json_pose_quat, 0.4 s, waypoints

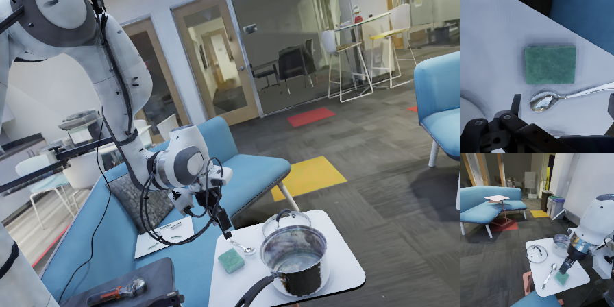R 367 321 116, 1 1 -100, -18 98 0, 90. Camera 342 -434 609, 15 93 -33, 92 -25 -29
{"arm": {"position": [0.367, 0.321, 0.116], "rotation": [0.007, -0.091, 0.996, 0.003], "gripper": 0.090}}

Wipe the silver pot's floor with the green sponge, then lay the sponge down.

{"arm": {"position": [0.360, 0.314, 0.124], "rotation": [-0.001, -0.095, 0.995, 0.000]}}
